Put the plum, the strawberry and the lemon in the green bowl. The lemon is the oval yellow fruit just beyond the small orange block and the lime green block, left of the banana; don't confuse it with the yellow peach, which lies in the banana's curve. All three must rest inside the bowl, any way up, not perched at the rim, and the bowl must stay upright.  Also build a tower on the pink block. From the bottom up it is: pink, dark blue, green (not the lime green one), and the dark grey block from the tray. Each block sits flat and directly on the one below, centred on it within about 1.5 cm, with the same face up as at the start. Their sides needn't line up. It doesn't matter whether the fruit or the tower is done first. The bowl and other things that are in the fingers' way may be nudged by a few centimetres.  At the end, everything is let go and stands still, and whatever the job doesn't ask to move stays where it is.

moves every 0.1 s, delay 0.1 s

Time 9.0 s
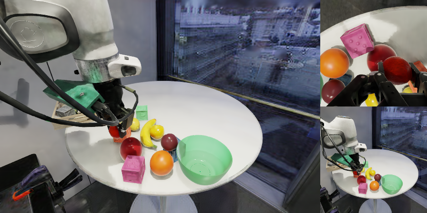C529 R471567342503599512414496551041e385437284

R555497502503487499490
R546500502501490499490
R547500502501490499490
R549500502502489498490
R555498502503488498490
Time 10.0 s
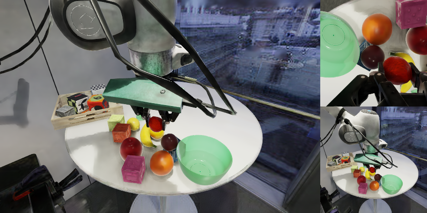C529 R500561341502597523403496524041e400440295

R551504496501491499490
R553506496502490498490
R552511496502490498490
R550515496502490498490
R545523496501491499490
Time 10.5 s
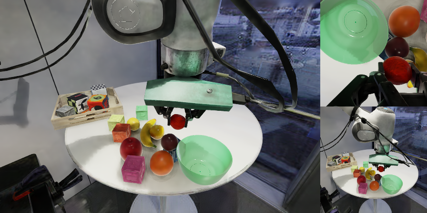C529 R514560340500596527401497512041e409443300

R542529498501491499490
R538538499502490499490
R535544499502490499490
R530552499502490499490
R525554498502491499490
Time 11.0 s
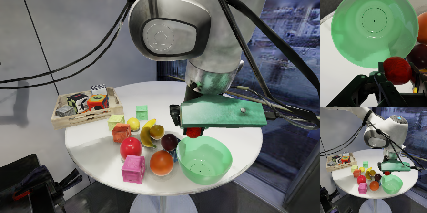C529 R523569340498595531400498499041e420449306

R521548499502493499490
R518544499501496498490
R517538499
R515534499
R514530499
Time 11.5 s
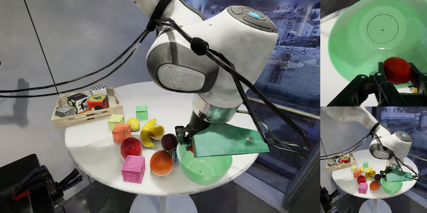C529 R525582340495594533400498492041e428455309

R514527498
R514524497
R513522497
R513522497
R513522497
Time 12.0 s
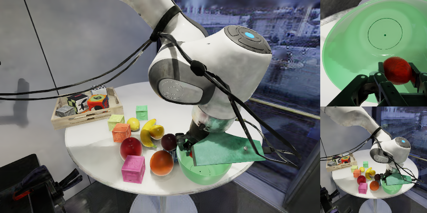C529 R525587340495594532400498491041e430458310

R513522497
R512519497
R512516497
R512514497
R512512497
